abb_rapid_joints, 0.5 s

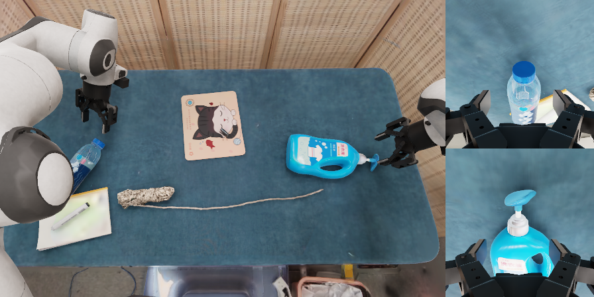R joints -27 30 0 -104 24 122 5, 565 -466 111, 1 38 -92, -100 3 1, 72. L joints 14 45 -8 -81 24 94 -21, 576 415 109, -52 25 -82, -43 -90 0, 72. Camera 206 -7 868, 39 2 -92, 8 -100 1
T_ROB_R: MoveAbsJ [-27.1,30.4,0.1,-104.5,23.8,122.2,4.6], vmax, fine, tool0;
T_ROB_R: g_MoveTo 71.9;
T_ROB_L: MoveAbsJ [14.3,44.5,-8.1,-81.3,23.9,93.7,-21.0], vmax, fine, tool0;
T_ROB_L: g_MoveTo 72.0;

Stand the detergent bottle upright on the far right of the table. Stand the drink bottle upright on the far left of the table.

T_ROB_R: MoveAbsJ [-26.3,35.2,1.4,-106.7,25.8,130.1,3.3], vmax, fine, tool0;
T_ROB_R: g_MoveTo 72.3;
T_ROB_L: MoveAbsJ [15.5,45.3,-7.5,-88.6,25.2,102.0,-22.4], vmax, fine, tool0;
T_ROB_L: g_MoveTo 72.3;
